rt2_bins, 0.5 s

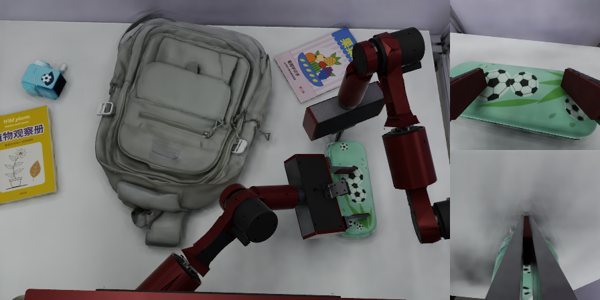R 465 -245 22, -8 -5 -100, 40 -92 1, 0. L 322 -270 58, 19 -87 -46, -98 -21 0, 92. Camera 73 -7 969, 35 1 -94, 3 -100 0

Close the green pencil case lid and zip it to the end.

0 124 137 127 128 130 128 255 128 128 127 128 128 128 1
